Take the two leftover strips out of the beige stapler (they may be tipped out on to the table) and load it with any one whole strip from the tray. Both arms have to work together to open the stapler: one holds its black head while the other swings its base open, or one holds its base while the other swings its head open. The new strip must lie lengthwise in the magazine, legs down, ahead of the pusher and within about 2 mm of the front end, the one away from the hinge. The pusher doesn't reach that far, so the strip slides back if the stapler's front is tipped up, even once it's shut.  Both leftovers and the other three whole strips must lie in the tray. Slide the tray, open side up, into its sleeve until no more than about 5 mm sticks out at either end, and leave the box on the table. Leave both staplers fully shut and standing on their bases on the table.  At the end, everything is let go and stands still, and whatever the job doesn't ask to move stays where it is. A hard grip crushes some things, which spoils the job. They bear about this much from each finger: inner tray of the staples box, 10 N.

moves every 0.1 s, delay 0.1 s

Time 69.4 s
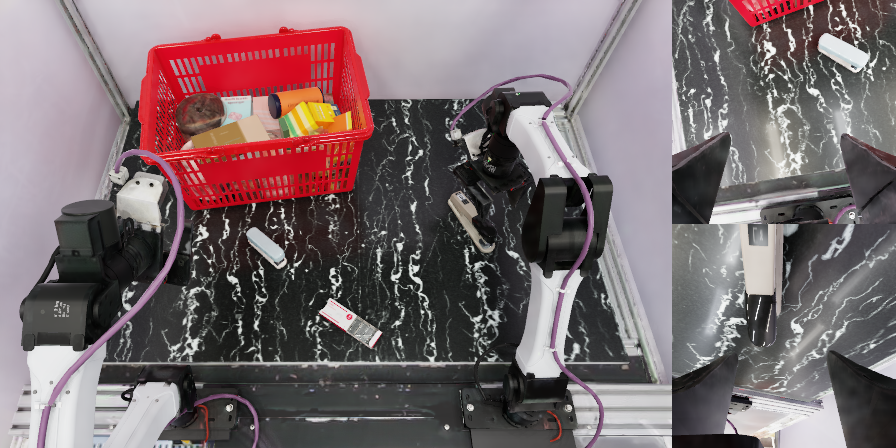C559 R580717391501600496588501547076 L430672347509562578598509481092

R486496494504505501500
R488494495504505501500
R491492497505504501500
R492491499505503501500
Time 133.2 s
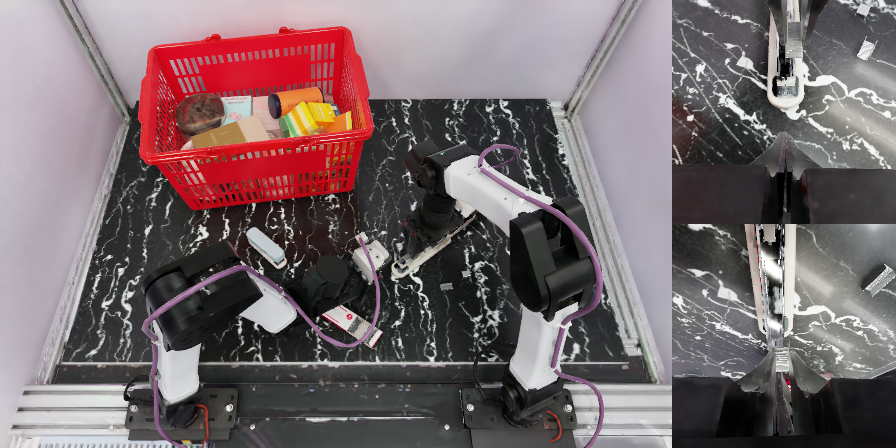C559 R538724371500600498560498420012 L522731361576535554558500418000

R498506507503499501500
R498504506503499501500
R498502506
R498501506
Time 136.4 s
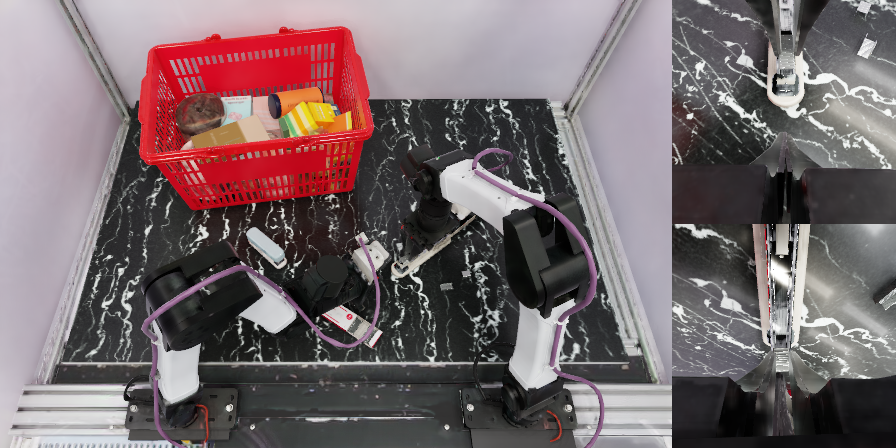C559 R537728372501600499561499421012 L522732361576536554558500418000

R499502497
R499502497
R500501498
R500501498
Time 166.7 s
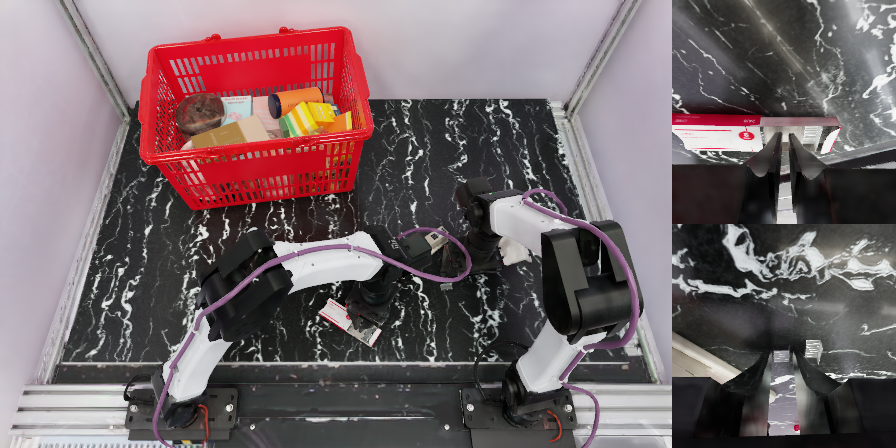C559 R557737364499600500513500401020 L511737336498600499583501444005

hold
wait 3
L501489500
L500479500
R501494500 L499470502499500499500
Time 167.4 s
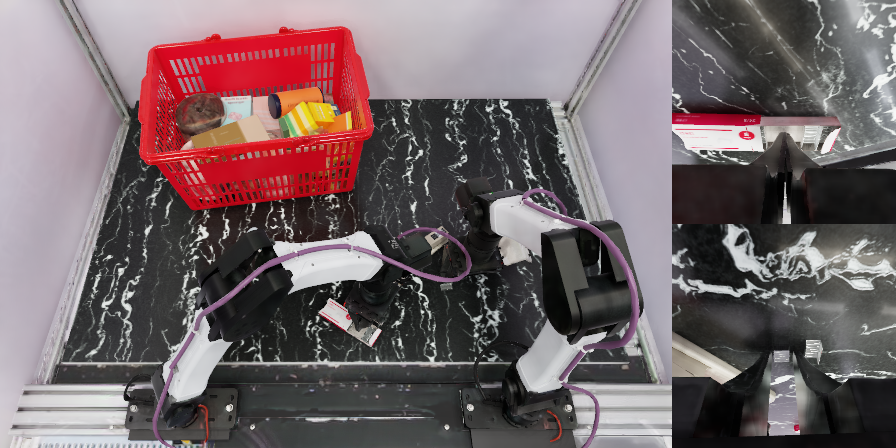C559 R557737364499600500513500401020 L510737336497600499583502444000

R500488500 L497463504497500497500
R501485494 L488469510492500493500
R500482490 L479478517487501489500
R500483493 L473488520482501486500
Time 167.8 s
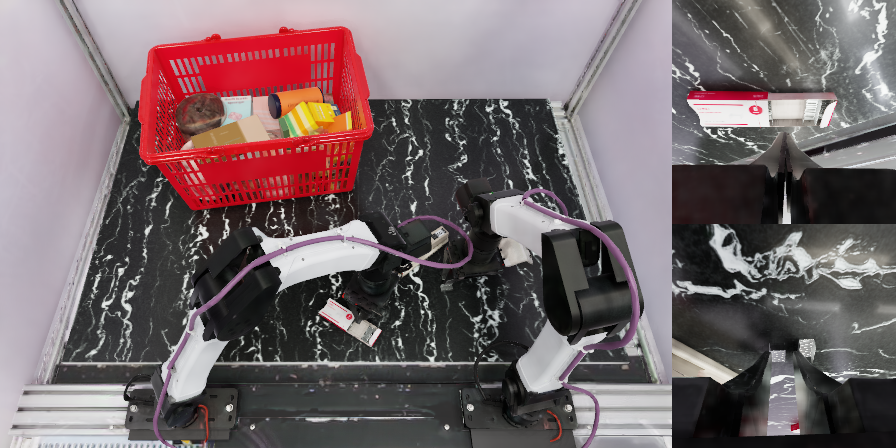C559 R557736362500600498513498401020 L510729338501600497583498445000

R500488495 L471496518480503485500
R500495495 L475500512479505485500
R500500495 L482500506481506485500
R500500495 L487499502483506486500
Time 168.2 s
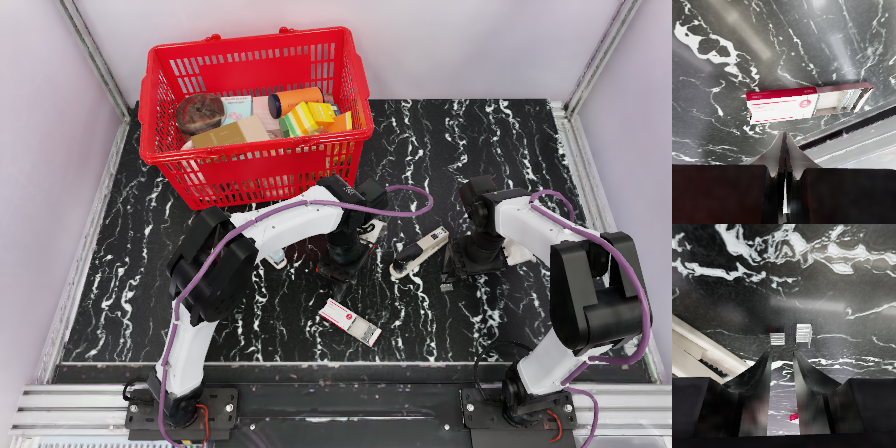C559 R557732362499600501513501401020 L500726348513597482584479450000

R500500496 L492501496487506490500
R500500496 L493503494488505492500
R500499498 L494505494488504493500
L493506496488503494500
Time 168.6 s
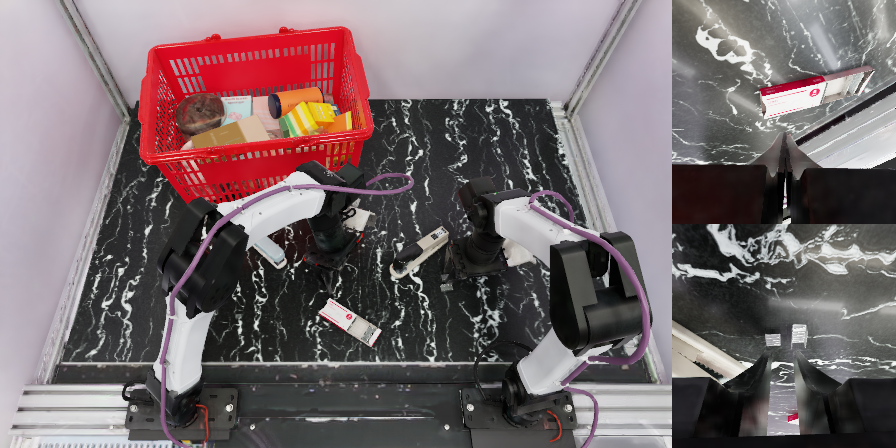C559 R557732361499600499513500401020 L497725351522594474580467449000

L492507498488502495500
L492508499488502495500
L494507499489502495500
L497504499490502494500
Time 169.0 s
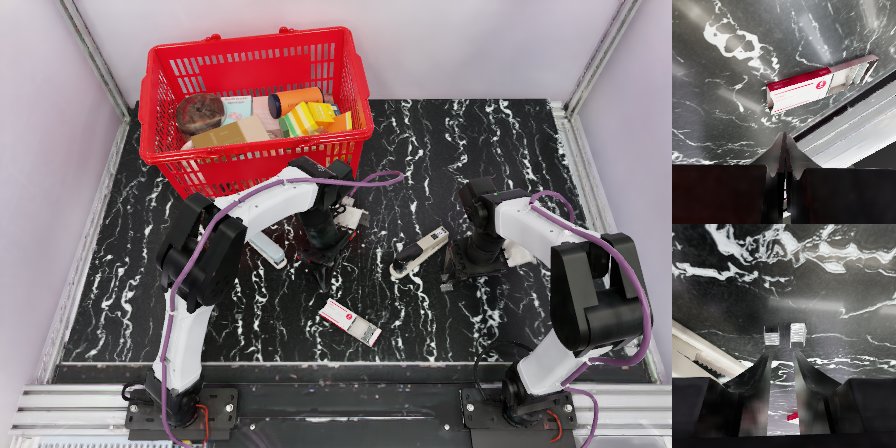C559 R557732361499600500513500401020 L494725352526591467578460451000

L500503498492502495500
L502503497493502496500
L503504495494502497500
L503504495494501498500
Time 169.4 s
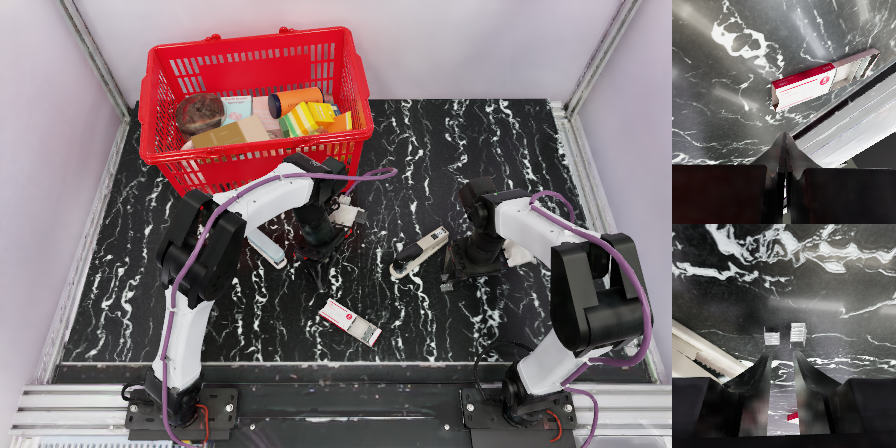C559 R557732361499600500513500401020 L493725353528589464576457451000

L503504496494501498500
L503504496494500499500
L502504496495500499500
L501502497497500499500
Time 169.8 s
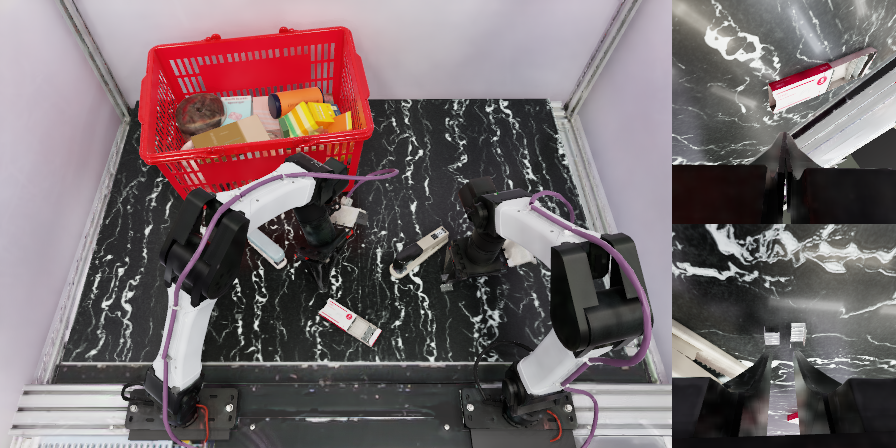C559 R557732361499600500513500401020 L493726352528588461575454452000

L500500498
hold
hold
hold
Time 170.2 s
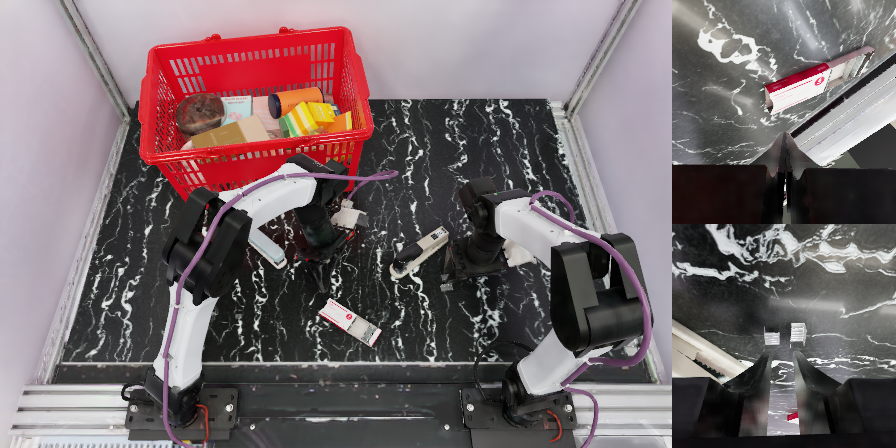C559 R557732361499600500513500401020 L494726351529586459574452453000

hold
R500500500500500500532
R500500500500500500532
R500500500500499500524
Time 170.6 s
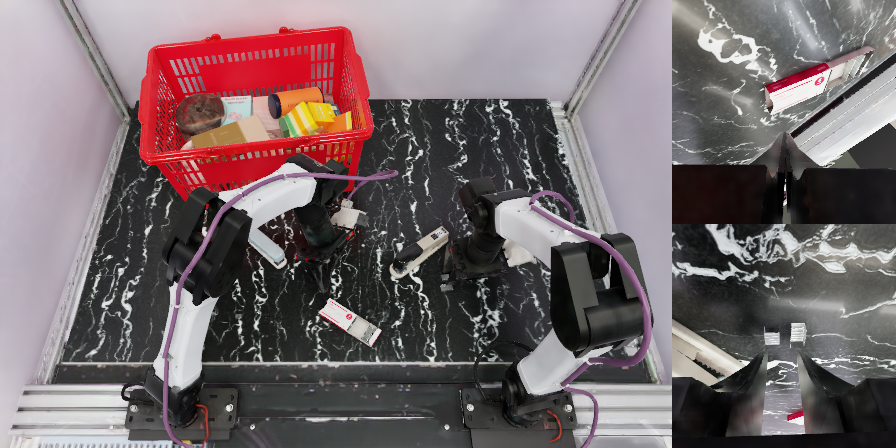C559 R557732361499600500513500401038 L494726351530586459574452453000

hold
hold
hold
hold
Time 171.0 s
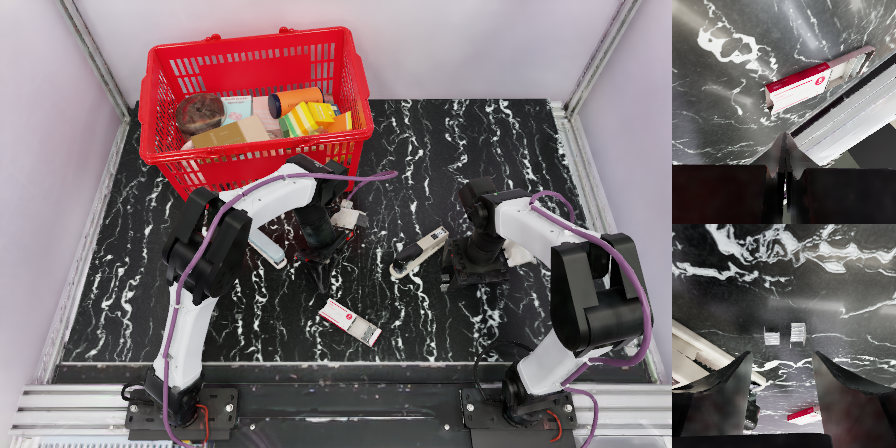C559 R557732361499600500513500401051 L494726351529586459575452453000

R500504501502499500500
R499507501
R499510502504499500500
R499508503504499500500
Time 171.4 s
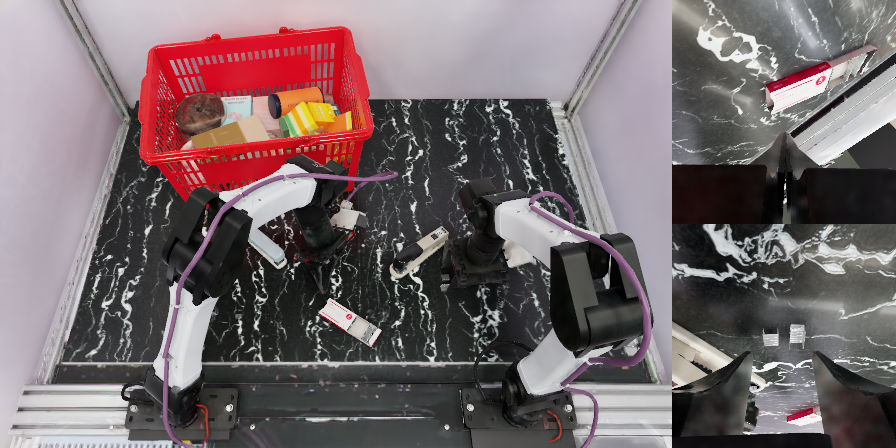C559 R557733360499600500513500401051 L493727351529586459575452453000

R500508503503500500500
R500508503501500500500
R501510501500500500500
R501510500
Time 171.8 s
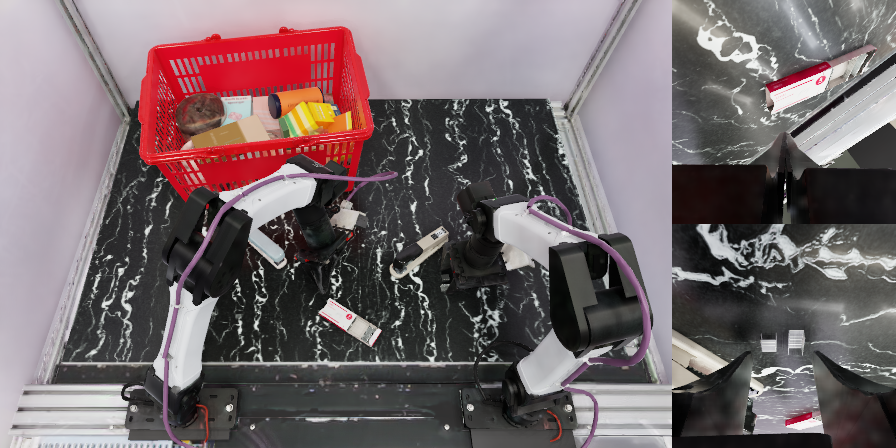C559 R557734360499600501514501401051 L493727351529586459575452453000

R501510499
R501508500
R501508500
R501507500
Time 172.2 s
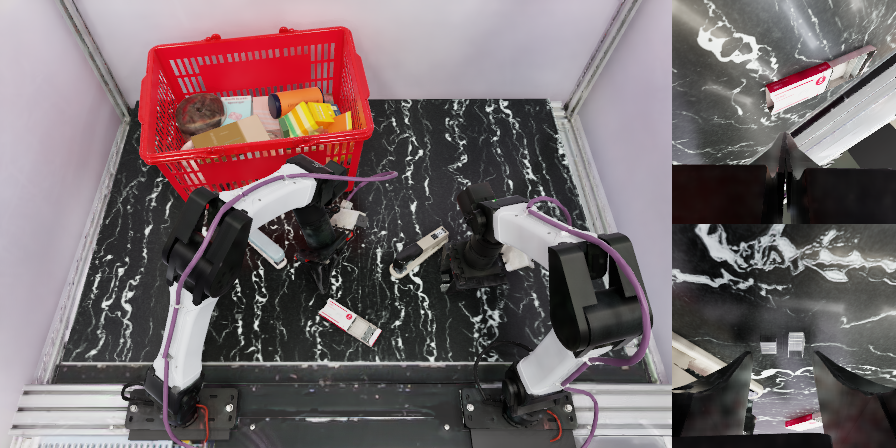C559 R557735360499600501514501401051 L494727351529586459575452453000

R501507500
R501507500
R501504500
hold
